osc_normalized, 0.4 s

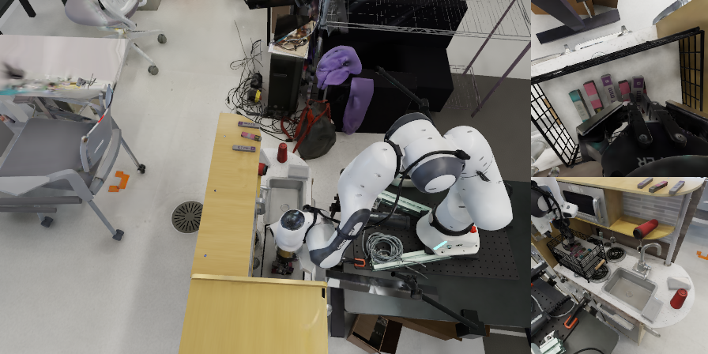R 554 190 164, 2 10 -99, 23 97 11, 17. Camera 572 594 1469, 6 -51 -86, -99 -12 0

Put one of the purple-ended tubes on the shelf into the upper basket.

[0.002, 0.001, 0.001, 0.000, 0.000, 0.000, 1.00]
